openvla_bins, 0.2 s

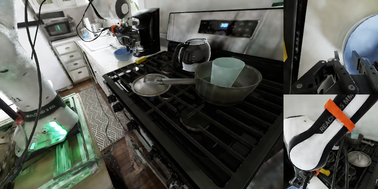R -93 -336 876, 6 70 71, -73 -45 51, 32. Camera 356, -13 -78 -62

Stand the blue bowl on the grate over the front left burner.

128 132 131 128 128 128 93
